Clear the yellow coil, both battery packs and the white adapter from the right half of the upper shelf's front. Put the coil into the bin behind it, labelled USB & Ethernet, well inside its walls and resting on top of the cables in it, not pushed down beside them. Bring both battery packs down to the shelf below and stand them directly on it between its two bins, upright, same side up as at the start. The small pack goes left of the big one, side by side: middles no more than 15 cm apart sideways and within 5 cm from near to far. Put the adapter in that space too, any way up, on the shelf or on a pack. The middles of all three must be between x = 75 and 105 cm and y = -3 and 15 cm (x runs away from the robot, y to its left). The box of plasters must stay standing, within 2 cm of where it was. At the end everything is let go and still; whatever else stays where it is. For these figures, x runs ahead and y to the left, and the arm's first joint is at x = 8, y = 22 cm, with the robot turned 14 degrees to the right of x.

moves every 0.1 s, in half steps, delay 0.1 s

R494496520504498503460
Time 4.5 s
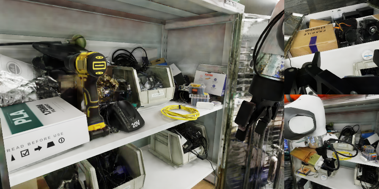C512 R570554367488598514415497447088e627456254

R490492540507494506460
R481486568511490510460
R475480592514486511469
R471480598515486513479
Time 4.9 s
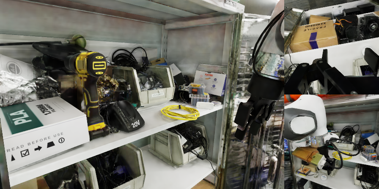C512 R569552372485597518417497445054e626456257

R467480604515486513490
R466480607515484513500
R467480604515484513500
R466480607515484513500
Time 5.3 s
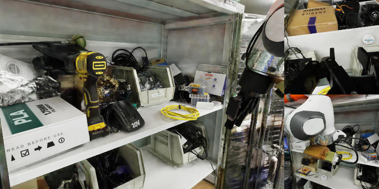C512 R566550385478594524421497439044e623455264

R465478609516484515500
R468480606516486515500
R468478610518484514500
R469478612519484513500
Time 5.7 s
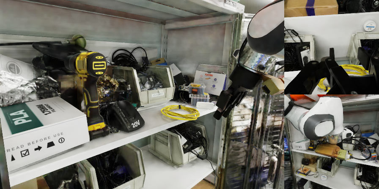C512 R562547398469591529425496434044e620455273

R469476608519484511500
R468476610519486511500
R470476605516486510500
R472476600515488508500
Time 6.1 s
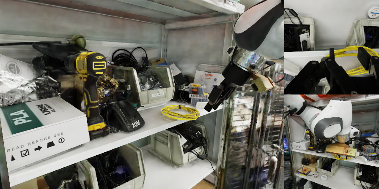C512 R558544410462586533430497428044e615456281

R477480584514490507500
R479482574511492506500
R481484562511492506500
R484484556509494505500
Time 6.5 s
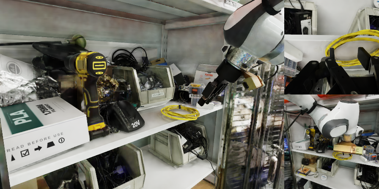C512 R555542420458583536433498426044e611457287

R487486548509494505500
R490486544508494503500
R492488539506494504500
R493488537506496504500
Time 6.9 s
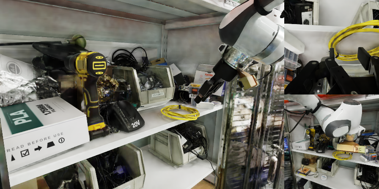C512 R554541424456582537435499424044e609458290

R495488536506496504500
R496490533506496504500
R498490528505496502500
R499492522
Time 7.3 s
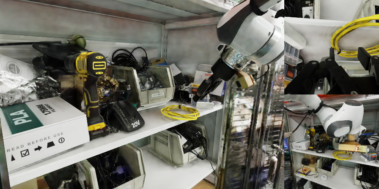C512 R553540426454580538436500424044e608459291

R500492518
R501492517
R501492515
R501494513
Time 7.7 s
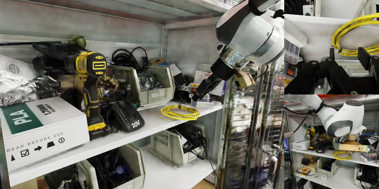C512 R553540428454580539436500423044e608459292

R502498508
R500500504
hold
hold
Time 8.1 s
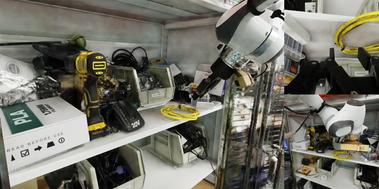C512 R553539429454579539436501423044e608460293

hold
R500500496
R500498496
hold
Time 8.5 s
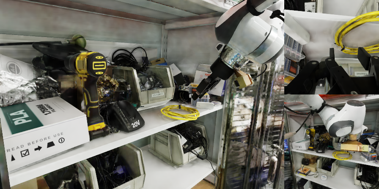C512 R553540429454580539436501423044e607460293

hold
hold
R489520510499494503500
R480536518499488503500
R476548529501486502500
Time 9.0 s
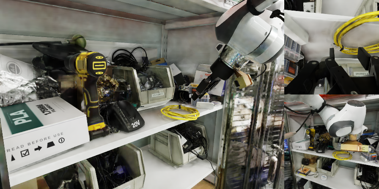C512 R552540429452579537438499421044e607460294

R474552534502488499500
R477542531502490499500
R477534526502494499500
R479524521
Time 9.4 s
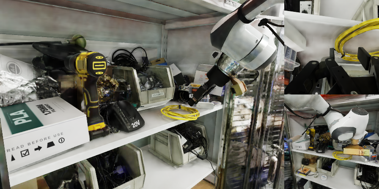C512 R549547432450579535443500418044e604463299

R482520517
R483518515
R484518514
R484520514
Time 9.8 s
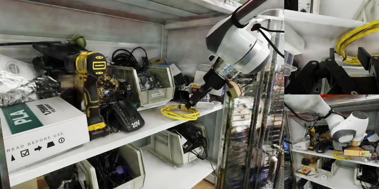C512 R547550434449579534443499418044e602464301

R485520516
R487516515
R491512513
R494508511
